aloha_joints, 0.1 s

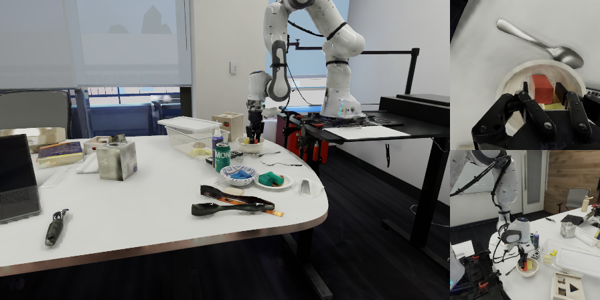R joints -2 39 -1 -144 7 183 38, 413 -26 56, 0 0 -100, 75 66 0, 51. Camera 854 1323 476, -20 -93 -31, -98 21 0
[-0.032, 0.676, -0.012, -2.521, 0.118, 3.190, 0.670, 0.58]

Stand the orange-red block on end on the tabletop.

[-0.043, 0.688, -0.004, -2.513, 0.128, 3.200, 0.660, 0.58]
